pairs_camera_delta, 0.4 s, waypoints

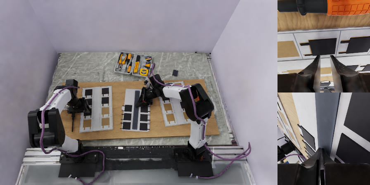R -8 76 1035, -76 31 57, 65 39 65, 0. L -306 104 993, -2 46 89, -14 -88 45, 18. Camera 964, 2 -50 -86

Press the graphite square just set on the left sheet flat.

R: position x=+4 y=+4 z=+7 rotation rx=+0.0 ry=+2.4 rz=-0.4 | L: position x=+2 y=+11 z=+10 rotation rx=-3.4 ry=+0.1 rz=-0.1 grip=-1
